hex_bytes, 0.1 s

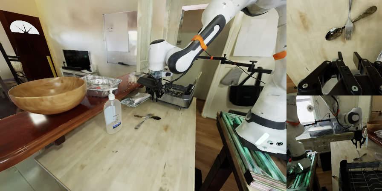R 91 312 606, 10 98 17, -80 -2 60, 27. Camera 464, 2 43 90, 100 -4 0

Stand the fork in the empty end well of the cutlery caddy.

8668268628098217E4AFE
